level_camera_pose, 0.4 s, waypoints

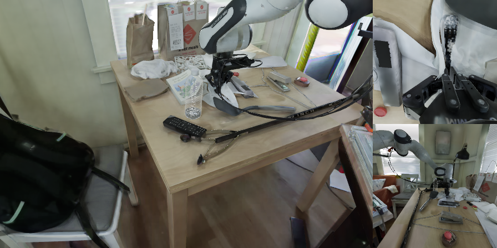R 149 542 905, 0 100 0, -92 0 -40, 11. Camera 557, 1 63 77, 100 -2 0
R537635476500600500408500460011

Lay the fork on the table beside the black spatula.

R538634476500600499408500460000
